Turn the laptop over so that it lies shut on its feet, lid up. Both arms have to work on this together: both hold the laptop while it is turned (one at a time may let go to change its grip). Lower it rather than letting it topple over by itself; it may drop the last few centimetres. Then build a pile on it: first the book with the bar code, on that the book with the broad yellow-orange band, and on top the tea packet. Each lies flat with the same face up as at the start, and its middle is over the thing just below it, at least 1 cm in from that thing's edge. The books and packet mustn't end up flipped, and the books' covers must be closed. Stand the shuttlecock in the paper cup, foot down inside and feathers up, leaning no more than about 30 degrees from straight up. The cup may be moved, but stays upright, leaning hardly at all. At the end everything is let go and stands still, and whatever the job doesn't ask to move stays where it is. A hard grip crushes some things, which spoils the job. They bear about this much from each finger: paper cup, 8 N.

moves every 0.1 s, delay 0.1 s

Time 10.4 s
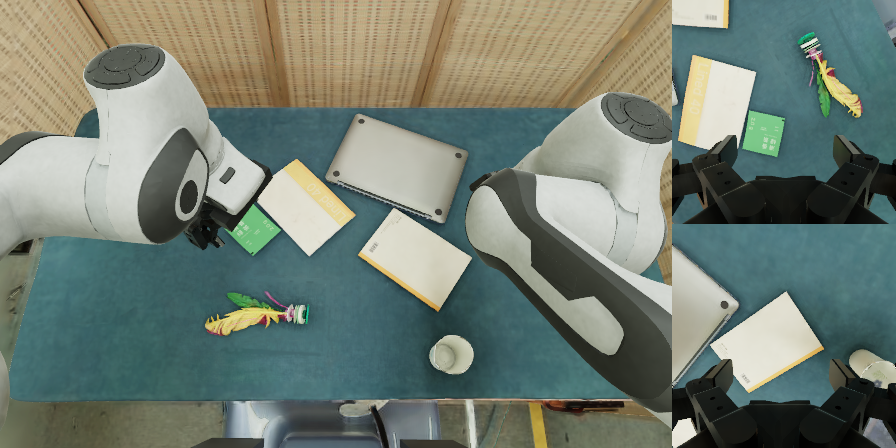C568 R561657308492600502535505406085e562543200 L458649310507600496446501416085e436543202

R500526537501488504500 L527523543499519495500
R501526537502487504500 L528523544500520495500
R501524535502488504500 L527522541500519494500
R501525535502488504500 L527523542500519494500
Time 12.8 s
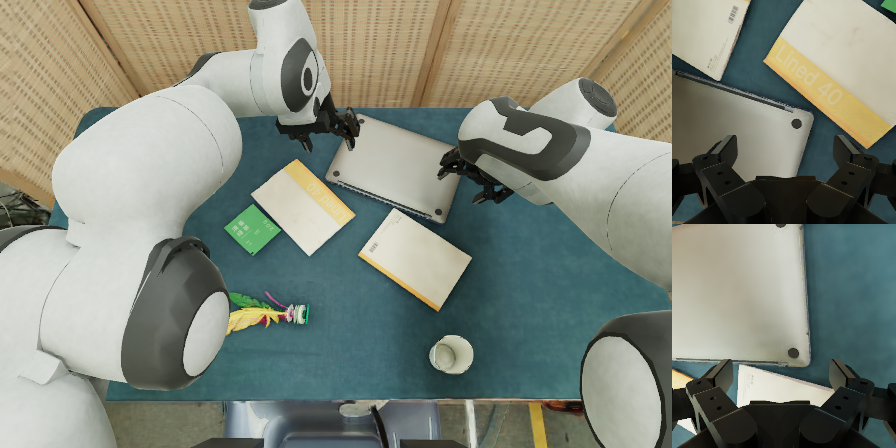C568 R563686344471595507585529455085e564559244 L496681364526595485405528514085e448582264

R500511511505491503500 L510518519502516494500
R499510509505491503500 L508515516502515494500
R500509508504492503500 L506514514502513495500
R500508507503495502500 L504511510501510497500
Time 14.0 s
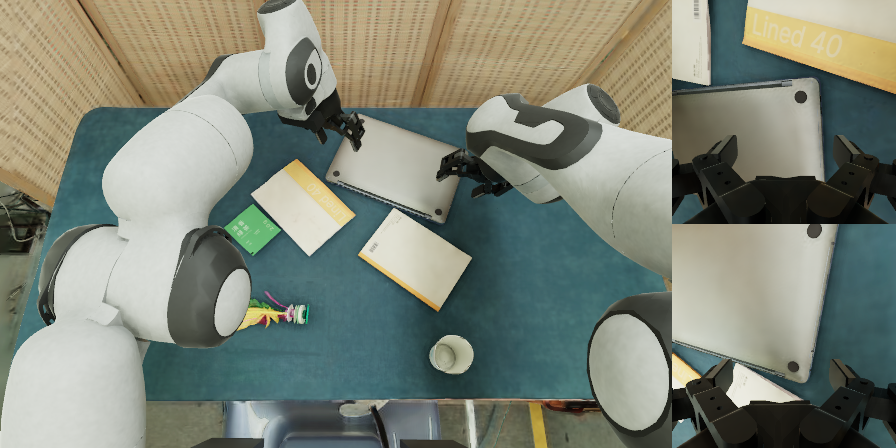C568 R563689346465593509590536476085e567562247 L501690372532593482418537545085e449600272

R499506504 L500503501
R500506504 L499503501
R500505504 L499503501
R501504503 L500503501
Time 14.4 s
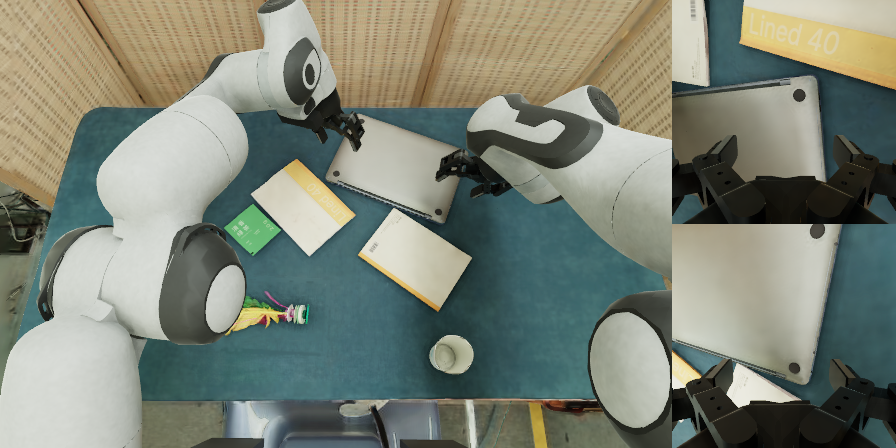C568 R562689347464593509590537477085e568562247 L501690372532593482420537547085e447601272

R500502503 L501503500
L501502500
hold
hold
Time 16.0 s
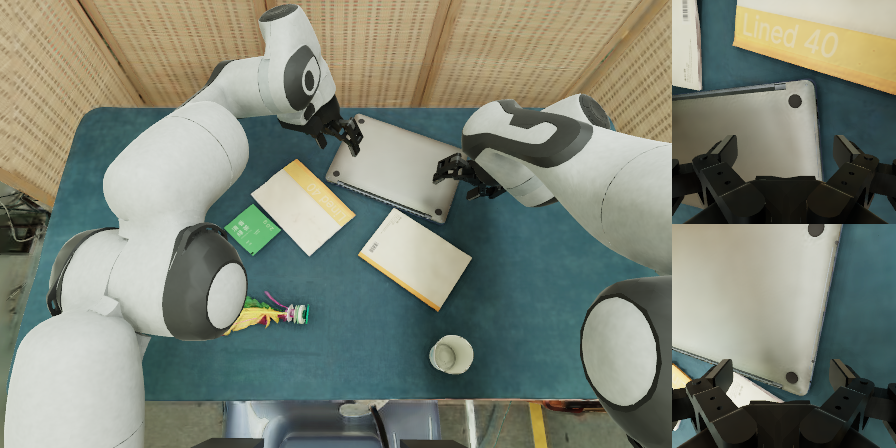C568 R562695348464593509590538477085e568565250 L501695371532593479419538546085e447605273

R499527500 L498527505e494517505
R497523502 L501524505503501499500e494516504
R496519504 L504519504503501498500
R496514505 L506515505
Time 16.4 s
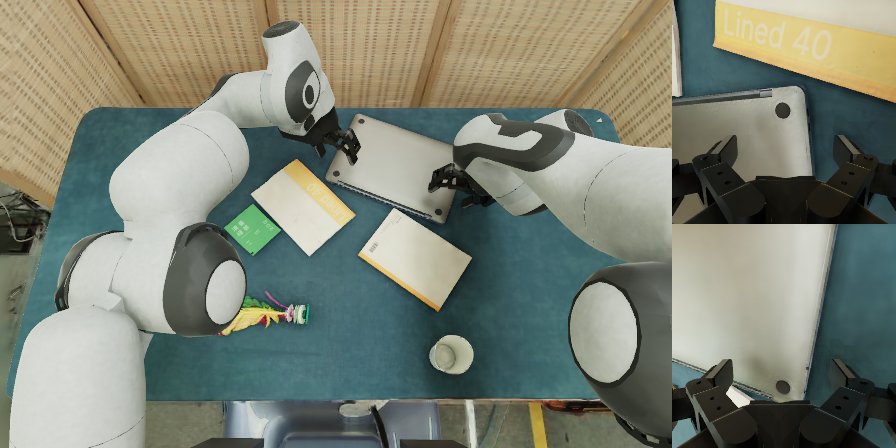C568 R561703346464593509590537476085e569568253 L500703371531593479420537546085e446609274

R496512506 L506512504
R496511506 L507511504
R497509506 L506509504
R497510505 L506510504
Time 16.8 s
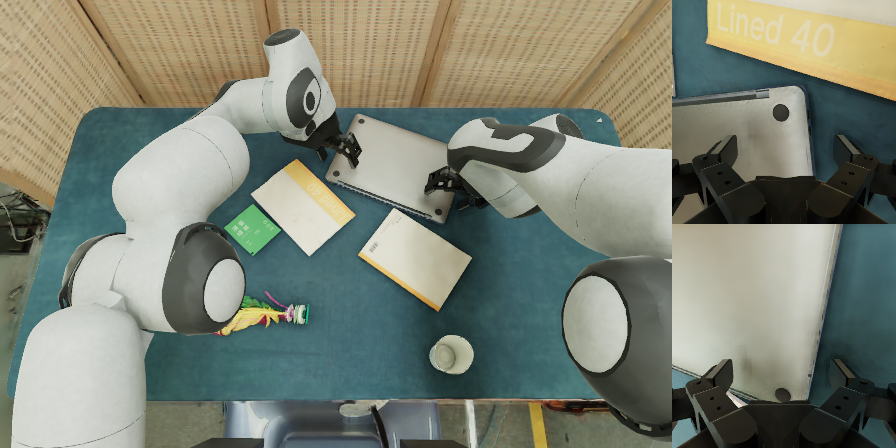C568 R560706347464593509590537476085e569570255 L501706370532593479420538546085e445611275

R497510505 L506511504e497512502
R497509505 L506511504e496512502
R497509505 L506511504
R497509505 L506510504
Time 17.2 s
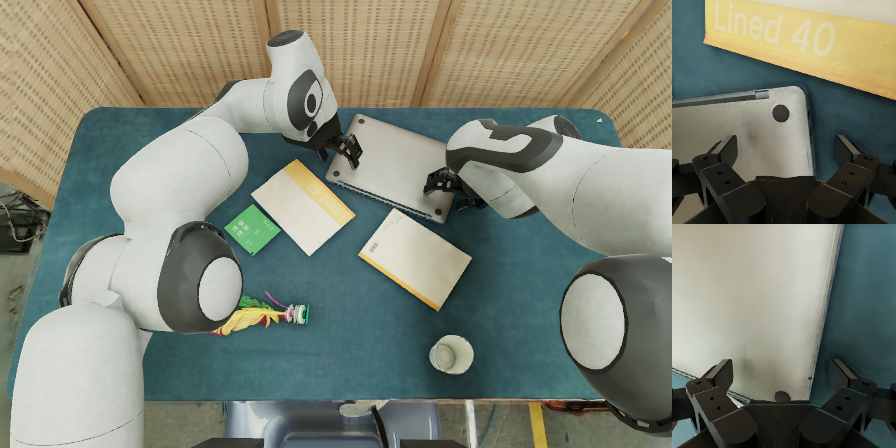C568 R560707347464593509590537476085e569571256 L501707370530593479420537547085e445611275

R497508505 L506510504
R497507504 L506510504
R498505503 L505509503
R499502502 L504506502
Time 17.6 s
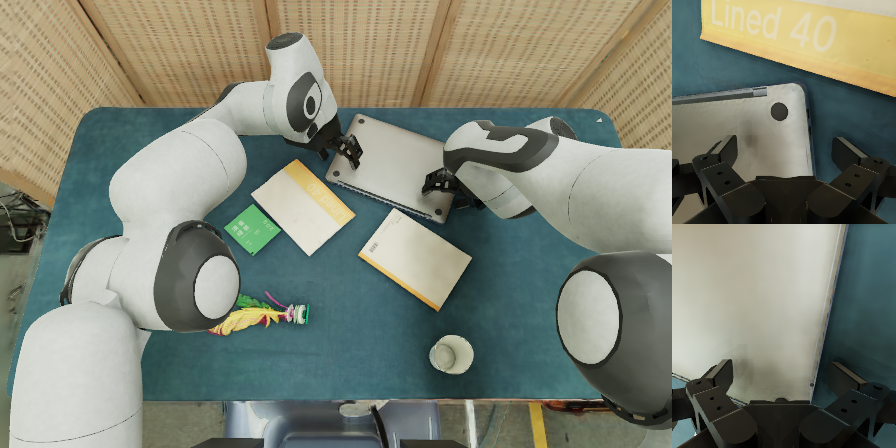C568 R559709348464593509590537477085e569572257 L502708371532593480420537547085e444612275

L502502501
L500498501
R501498500 L499496501
L499496501
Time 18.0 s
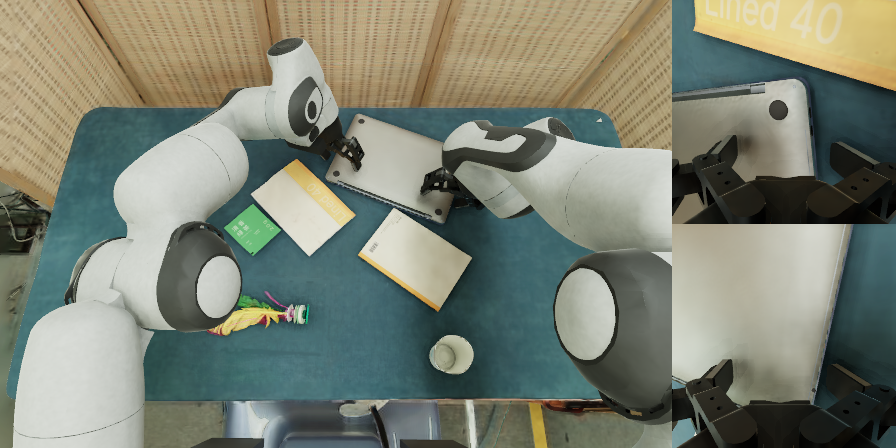C568 R559709348464593509590538477085e569573257 L503710371533593481420538546085e444614275

L498497500
L498498499
L498499498
L498499498
L498499498
L498499498
R498499500 L502500496
R494499502 L505500495
R489500503 L510501493
R485500505 L515502491
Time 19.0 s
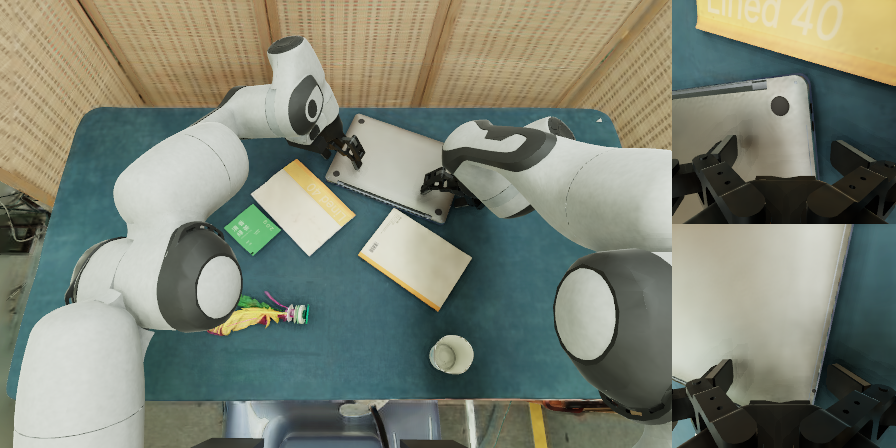C568 R559709349464593510590538477085e569573257 L503709372533593482420538547085e445614275

R481501505 L519502489
R479502506499499499500 L520503488499501501500
R474502507 L522503487
R470501509 L528503485
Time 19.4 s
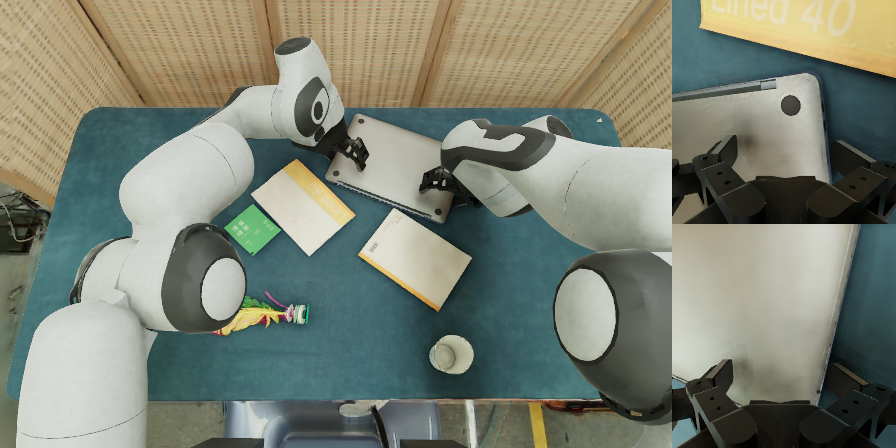C568 R558709349463592510590538478085e569573257 L505710371531593481421536549085e446614275

R465501510499498499500 L533503483498500499500e506500499
R460501512 L539503480498500499500e507500499
R456500513499497500500 L544502478498500498500
R452499514499497501500 L549501476497500496500
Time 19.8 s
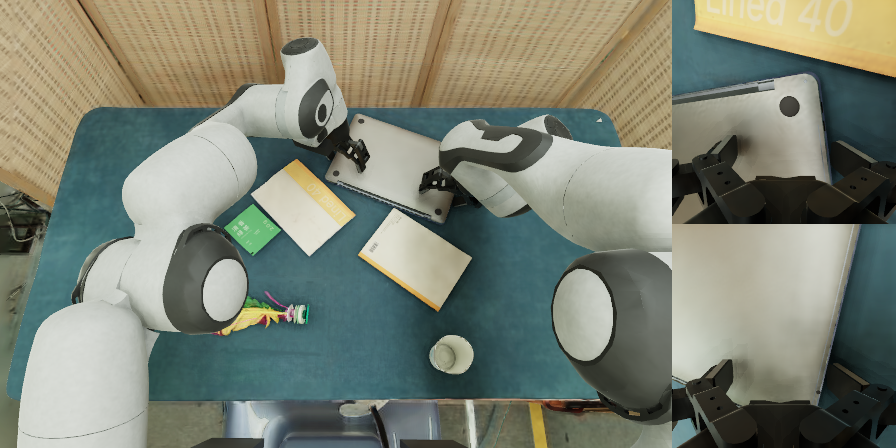C568 R558709349464593509590537478085e568573257 L505710371527595482420532551085e446614275

R452493514499497501500 L549496476496500494500
R452488514499497502500 L549490476496500493500
R452481513501497504500 L548483475496499490500
R452473512503496506500 L548476473495498488500
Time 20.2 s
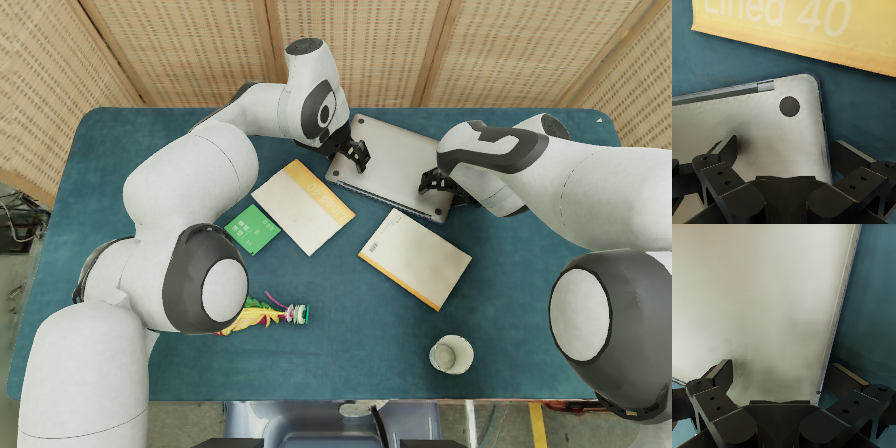C568 R558709349466593509591536478085e568573257 L505710371525595483420530551085e446613275

R452462508506493507500 L546466465498495485500
R452453503510490508500 L544460459500491482500
R453444501511490510500 L543453453500487480500
R454452500509492509500 L543457452498490483500e467444484
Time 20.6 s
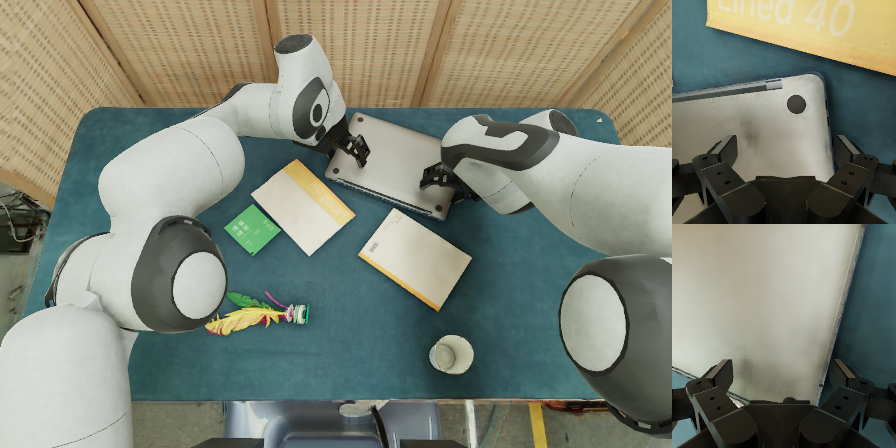C568 R557704350463592512591538483085e569570255 L505705371533594489419534549085e441606274

R454459502506494507500 L543463453496494488500
R455452502507493507500 L544457454497492488500
R454445505509492509500 L545451459499487486500
R454450505507493509500 L546456463499489486500
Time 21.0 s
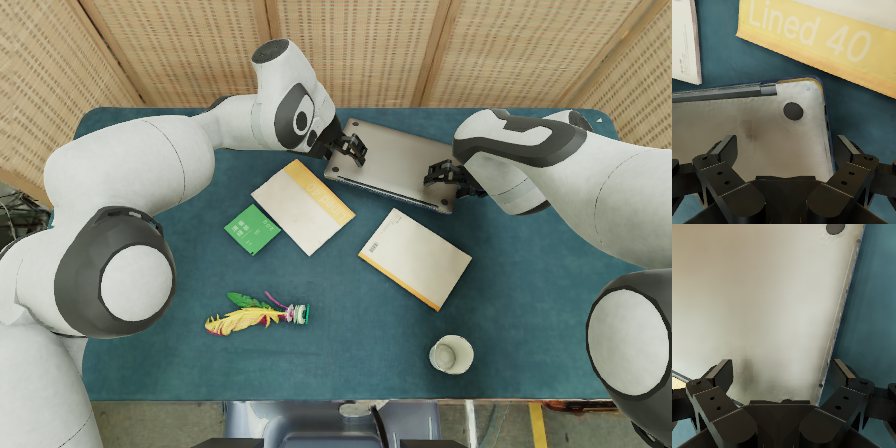C568 R558697350460590517590542489085e571566251 L504698367541591494418539542085e432595271

R453443506508493510500 L544450463499487485500
R451453505505500508500 L544459467498482488500
R450462505502508507500 L544467472497477491500
R450471504499513504500 L544476474497475495500
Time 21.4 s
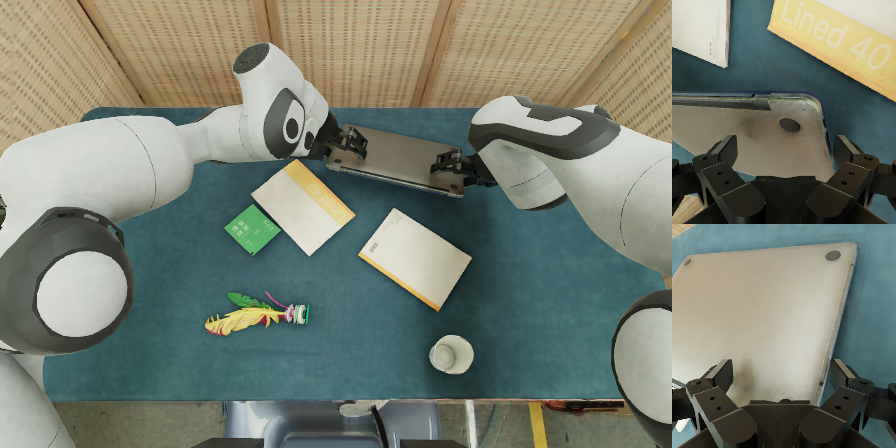C568 R559689353457587524588546491085e572563248 L505689366548588503416544531085e428587267

R450478503497517501500 L544482476497473498500
R449481503496519498500 L542486478497473502500
R449482503495519496500 L540488480498473505500
R449483502495518492500 L540488481498474508500
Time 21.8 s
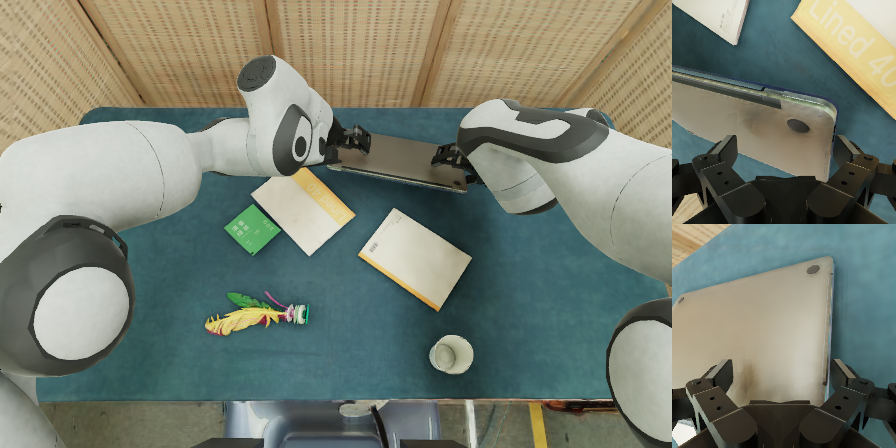C568 R560688355466589531587542474085e569562247 L505688366542589515409541509085e432581264

R451483503494517489500 L539489482500475511500
R452484502494515487500 L539489483501477513500
R453485502495513486500 L538490484502479514500
R453483500492509497500 L537487483495484502500
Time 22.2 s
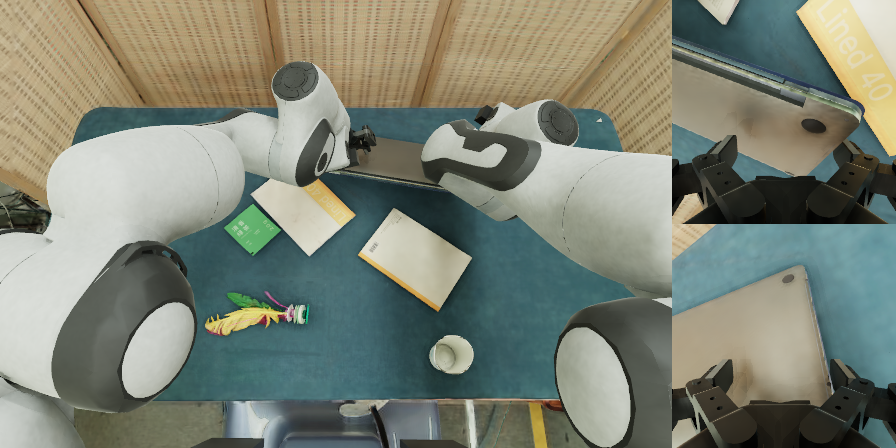C568 R560689356486594530586527457085e561562247 L504689366522595522404525488085e444576260

R454481498490506509500 L536485482488489491500
R454480497488503519500 L535482483483492480500
R456479498486502524500 L534480486480494475500
R459479499486500526500 L533480490480496472494
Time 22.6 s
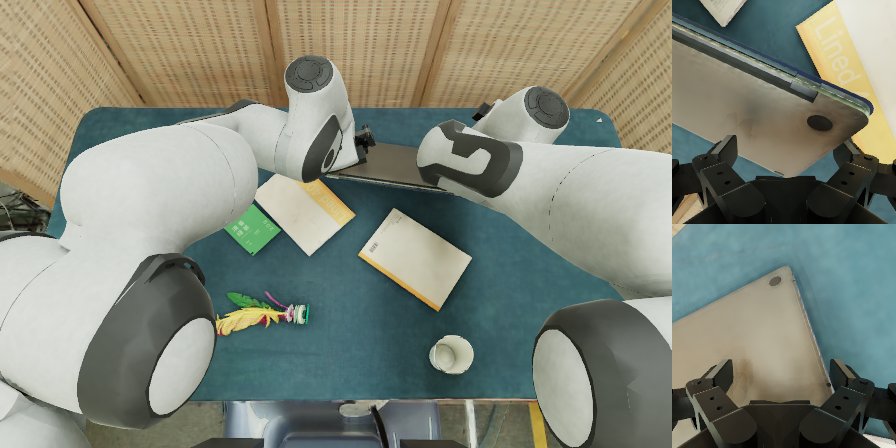C568 R560688354485597521583524449085e559562247 L503688363519597514405522476085e447575259

R461480500486499527500 L531481493480498472494
R465483501487498527500 L530483494480499471493
R468485502487497527500 L530485495480500470500
R471486503487496527500 L527486495480500470500
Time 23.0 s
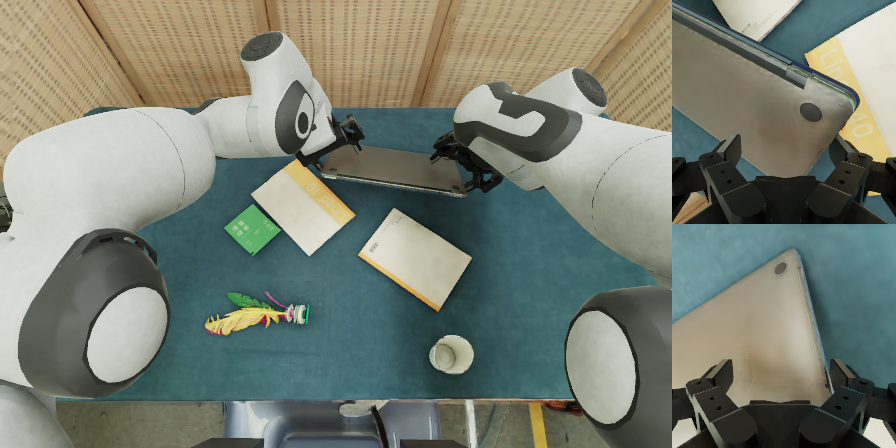C568 R558686352464593508576534445085e565563249 L501686361538592497412535469077e437578262

R473486503487496527500 L525486497481501470500
R476485504488496527500 L522486498481502470500
R479485504488495527500 L519485500482502469500
R483483504489495526494 L516484501483501468486
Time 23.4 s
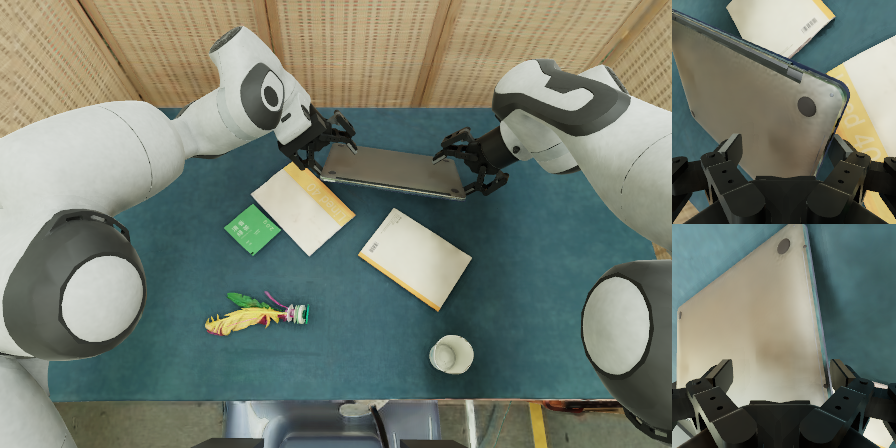C568 R557685350443582496569545442085e572569253 L500685358557579480420548463076e429587267

R487482505491494526494 L512484503484501468486
R491481505492494526490 L511484504486500467478
R492480505493494526494 L512483505487500466488
R495481505493494525490 L511485506488500467477
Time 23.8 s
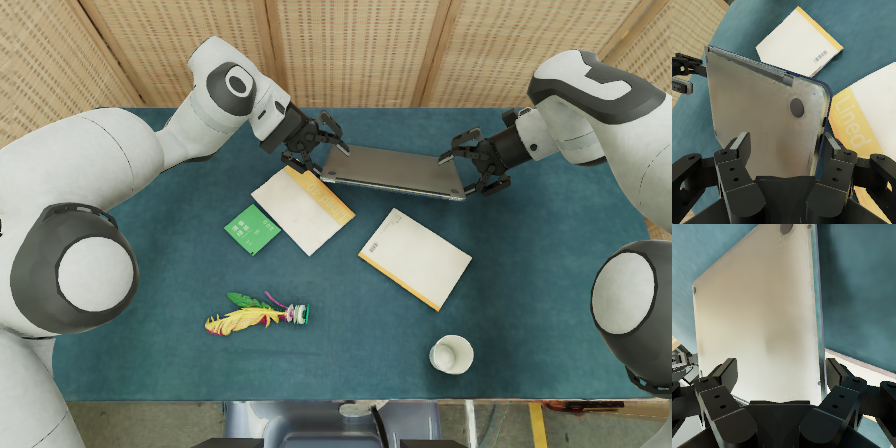C568 R558684349426566486560555442075e580578259 L498684357574559467433560457058e422599271

R496482505493494524494 L511486506488500467486
R496485505495498521489 L509489508492498475462
R495488505498502518493 L509490509495496481471
R496490503500506518483 L507492509498495486461
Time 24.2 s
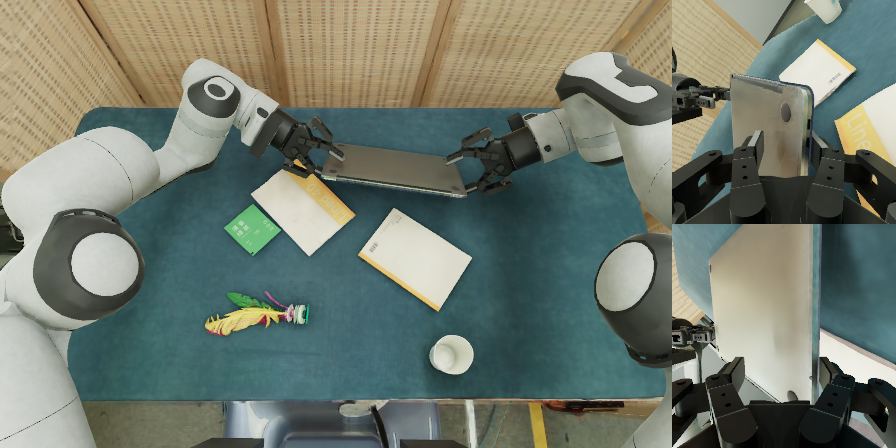C568 R561682349415549482550564441063e588588262 L498684356584537460447569451036e418612274

R497490500500509519488 L505491507498495488468
R489492499500509518479 L508490504499496490476
R481496499500508515488 L509494499498498493478
R476498499500507512489 L511496497498499495478
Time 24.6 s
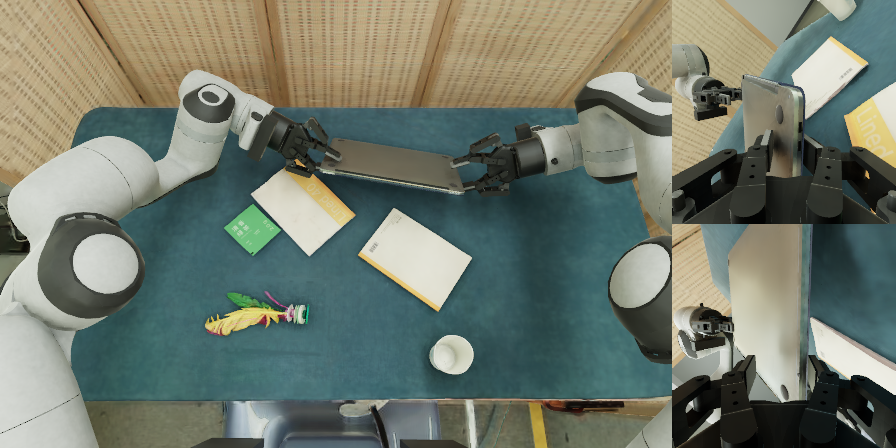C568 R562683349407535490534571438042e593592262 L498685358588530464455573449022e417616274

R472495502500505510500 L512495496498499496478
R477495501499503507475 L512495497497499496490
R484494500499501504475 L512494497497499496490
R489493500499501502475 L512494497497499496490
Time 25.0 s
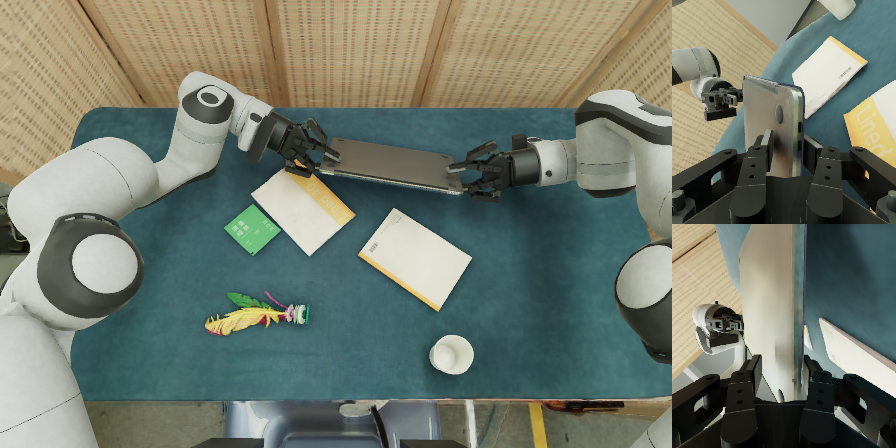C568 R560684348404528495525574438031e595593261 L497685358589529464455574450022e417617274

R493491501499501502473 L511494497497499496490
R496491500498500502479 L510494498498499497490
R498491498498500501479 L509494498498499497490
R497491498498500501479 L507494498498499498490
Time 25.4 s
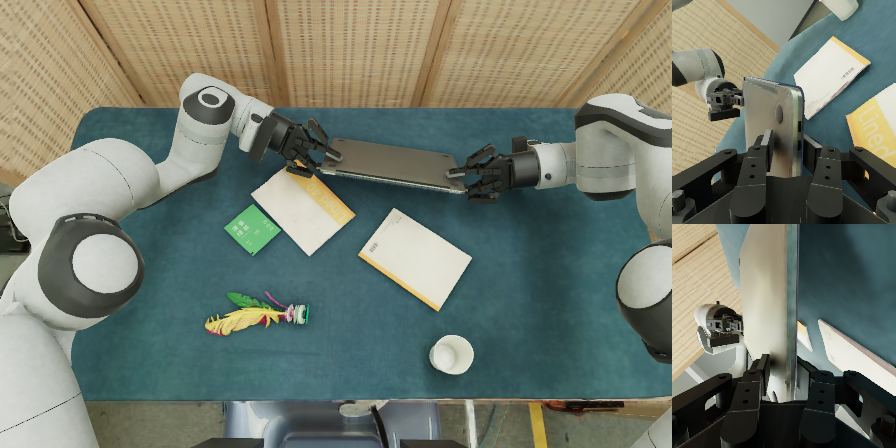C568 R560685348404527496523575438021e596593261 L498685358589528464456574449022e417617274

R495491498 L506494499
R494491498 L504494499
R493491498 L504494499
R493491498 L504494499
R493491498 L504494499
R493491498 L504494499
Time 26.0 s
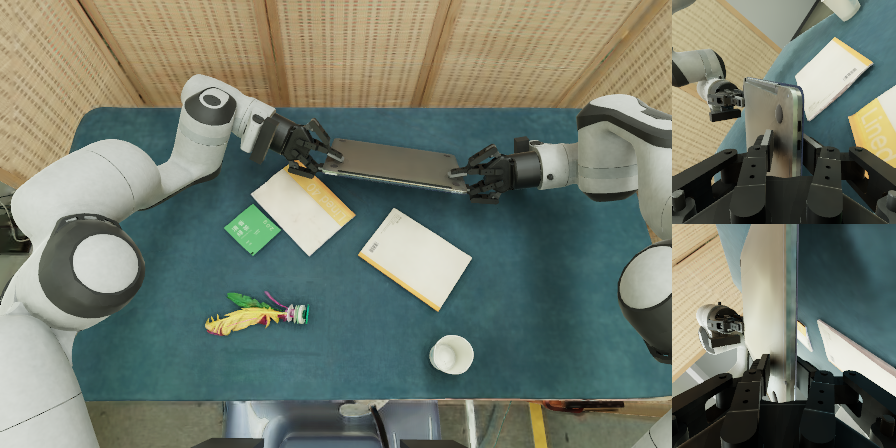C568 R561685348404527497523575438021e596593261 L499685358589527464457575449021e417617274

R493491498 L503494499
R493492498 L503494499
R493493498 L503495499
R493494498 L503495500
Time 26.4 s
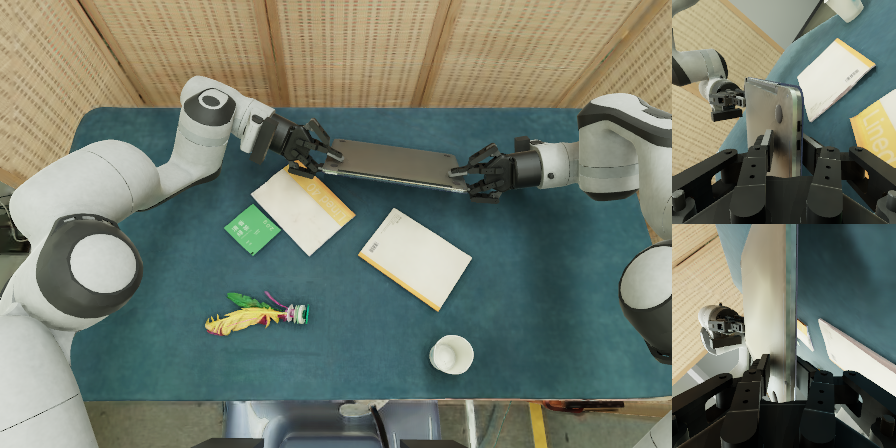C568 R561684349404527497523574437021e596593261 L499684358590526465458574448021e416617274

R493494498 L504495500
R493494497 L504496500
R493494497 L504496500
R493495497 L504496500
R493495497 L504496500
R493495497 L504496500
R493495497 L504496500
R493495497 L504496500
R493495497 L504496500
R497480496500500503490 L499481500499499498490
R502465495500501505490 L495467500499498497490
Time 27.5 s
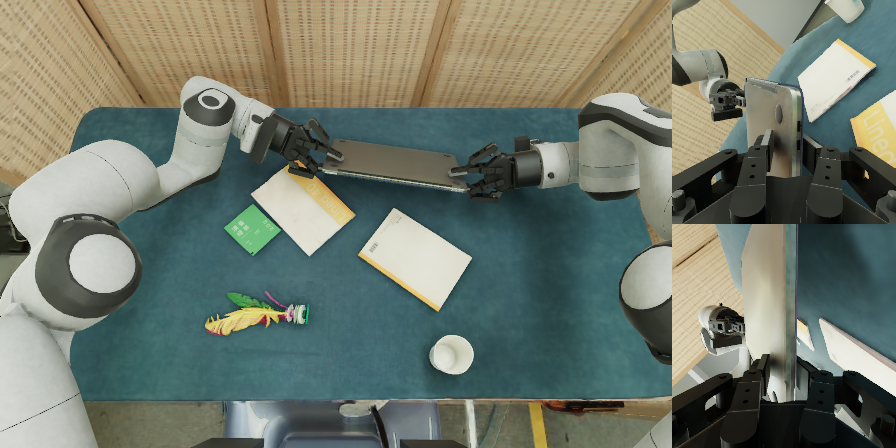C568 R561684349404527497523574437021e596592260 L499684358590526465458574447021e416617274

R502455495494504509490 L494456501492495495490
R502451495488506512490 L494450501486493494490
R497456494484507514490 L488453500481490494490
R491463493482508515490 L481460498479489495490
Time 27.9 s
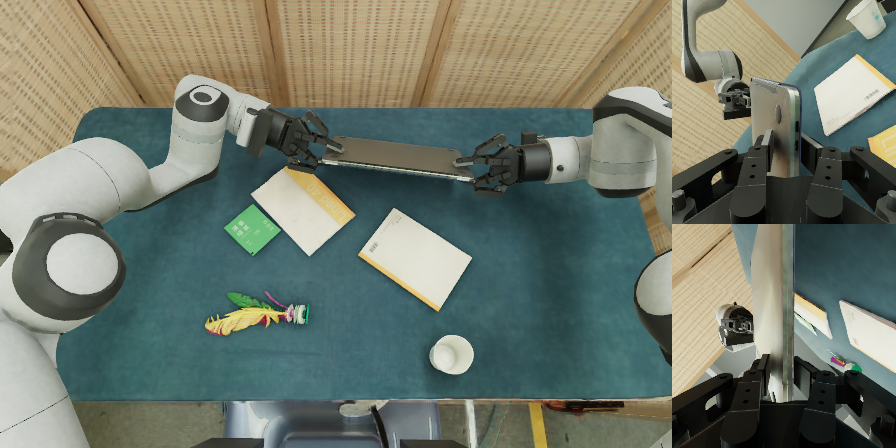C568 R561674349402520500514570430020e597589258 L499675358593517467465570438021e412614273

R482470493481508514490 L470467496478487495490
R476474492481507513490 L462471494478486496490
R469477492480506511490 L454474491478486498490
R465479492480505509490 L449477489479486499490
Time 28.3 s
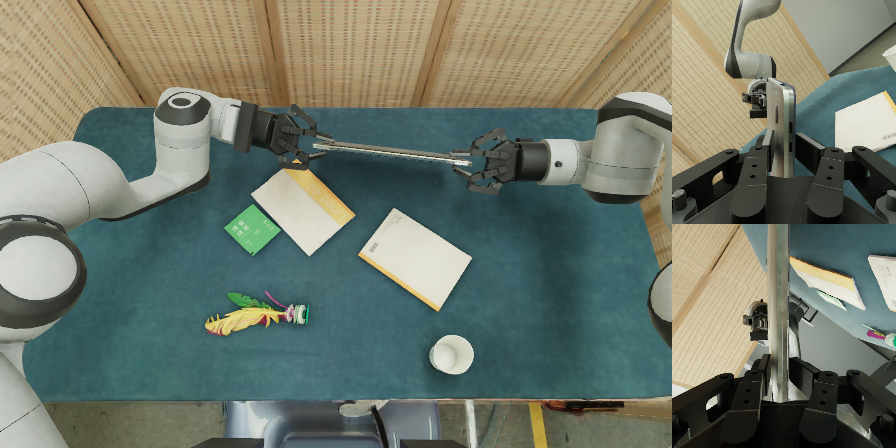C568 R555665349400507506499555417019e596585256 L493666357597504476478555420019e405608269

R474484493485504506490 L458482491485489501490
R473487494486502503490 L456484490486491502490
R472488495485501502490 L454485490485491503490
R472488497485500502490 L454486492486492503490
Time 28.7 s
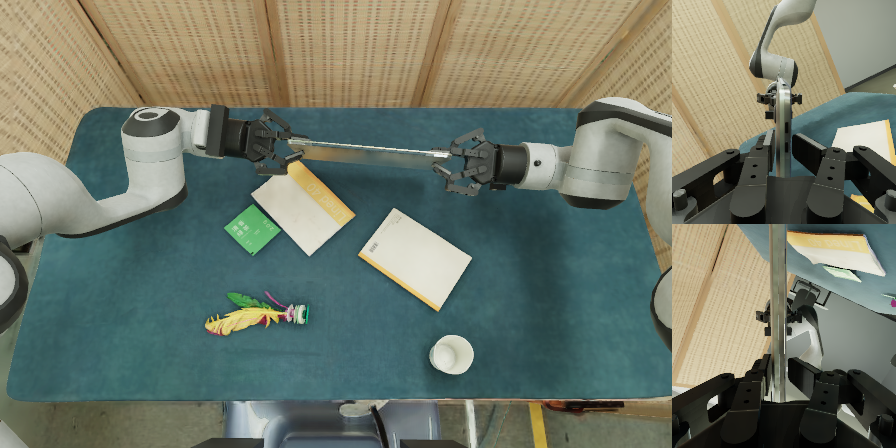C568 R543662347400500507493539408018e593581255 L482662354599499486488539409018e395601263

R467489498485499501490 L449487491485493503490
R464490498485498500490 L446488490485493504490
R462491499484497500490 L443489489485494504490e489470477
R460491499485496499490 L441490487485495504490
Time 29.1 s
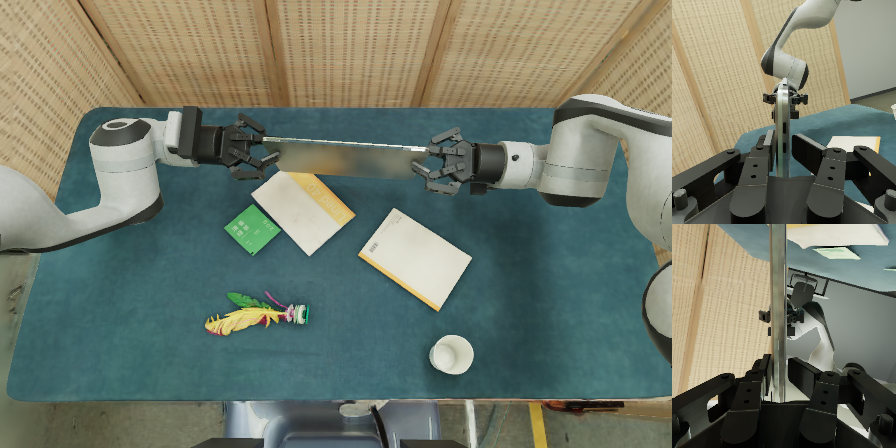C568 R532659346400499505495523403018e589579256 L471660351600497493494523403018e390595256

R459492499485496499490 L441491487485495503490
R459492500485496499490 L441491487485495503490
R460493500485496499490 L441491487485495503490
R460493500485496499490 L441491487486496503490
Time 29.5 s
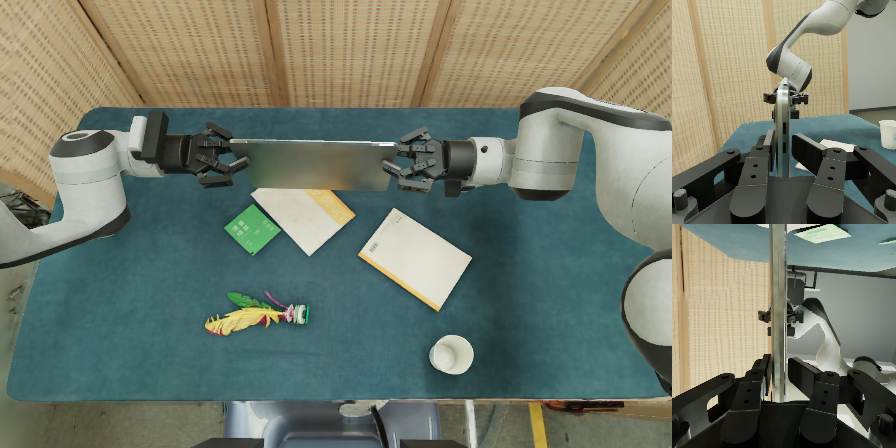C568 R517658345400499500500507400018e584577257 L456659347600497499499506400018e386590251

R460494501485496499490 L442491488486496503490
R460494501486496499490 L442492488486496503490
R459495502486496498490 L442492488486495502490
R459495503486496498490 L441492487486495502490
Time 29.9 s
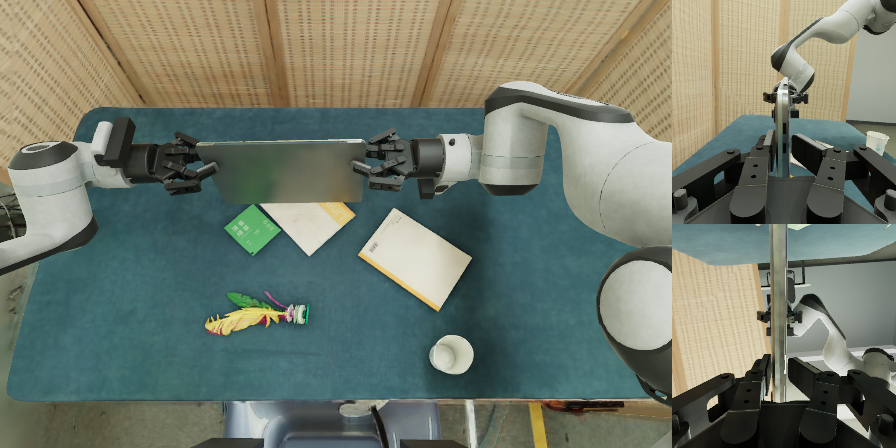C568 R503657344400499495505491401018e578577259 L442658343600498503503491400018e382587245

R458496504486496498490 L441492488486495502490
R458497505486496498490 L441492488486495502490
R458497507486496498490 L441492489486495502490
R457498507485495499490 L440492489486495501490
